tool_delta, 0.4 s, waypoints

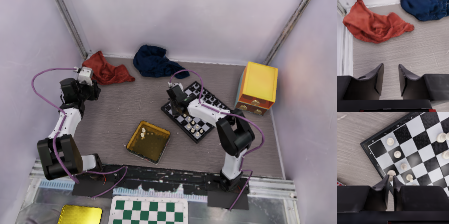R 57 931 531, -12 83 54, 97 -1 24, 9. L -348 826 598, 20 41 89, 97 0 -23, 32. Camera 991, 1 87 49, 100 -1 0

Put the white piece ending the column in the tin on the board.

R497498505502501498491 L500500500500500500499
